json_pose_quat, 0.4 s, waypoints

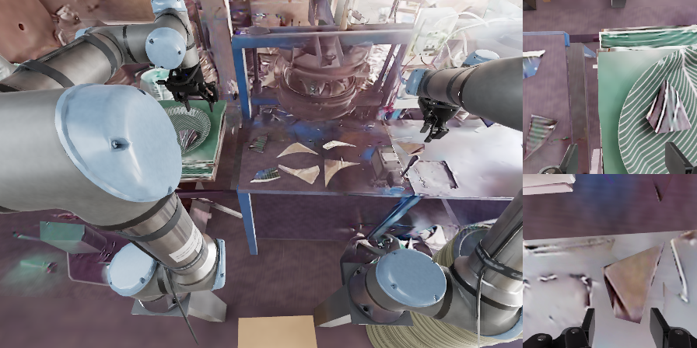R 564 -615 72, -1 0 -100, 100 -6 -1, 52. L 505 241 246, 0 0 -100, 2 100 0, 77. Camera -130 -6 760, 58 5 -81, 4 -100 -3
{"right": {"position": [0.564, -0.615, 0.072], "rotation": [0.002, -0.730, -0.684, 0.003], "gripper": 0.052}, "left": {"position": [0.505, 0.241, 0.246], "rotation": [0.002, 0.011, 1.000, -0.001], "gripper": 0.077}}

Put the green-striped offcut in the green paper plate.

{"right": {"position": [0.564, -0.615, 0.073]}, "left": {"position": [0.503, 0.134, 0.135], "rotation": [-0.001, 0.290, 0.957, -0.002], "gripper": 0.078}}
